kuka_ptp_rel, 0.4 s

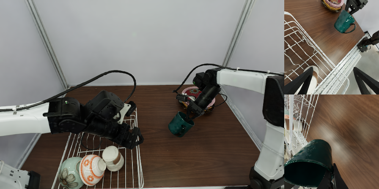R joints 19 107 84 -71 -34 -24, 286 -207 130, -22 51 -83, 59 -61 -53, 5. L joints -69 79 66 -38 -4 -35, 144 51 209, 28 -58 -77, -59 -74 33, 93. Camera -170 11 657, 77 0 -63, -1 -100 -1

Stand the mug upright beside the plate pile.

R: PTP_REL {A1 -2.66, A2 1.03, A3 2.08, A4 -1.21, A5 9.82, A6 -7.46}
R: GRIP(0.0)
L: PTP_REL {A1 1.53, A2 3.78, A3 3.97, A4 -9.40, A5 1.79, A6 0.37}
L: GRIP(93.2)
